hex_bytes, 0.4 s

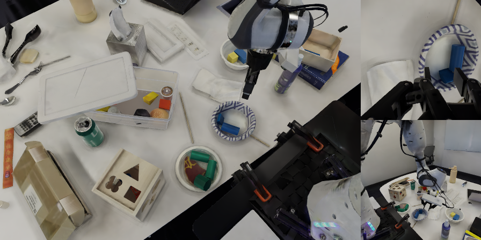R 217 701 462, -5 96 -28, -35 -28 -90, 37. Camera 830, 0 89 46, 100 0 0

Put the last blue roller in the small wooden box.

779A0F9227F887A7EC952
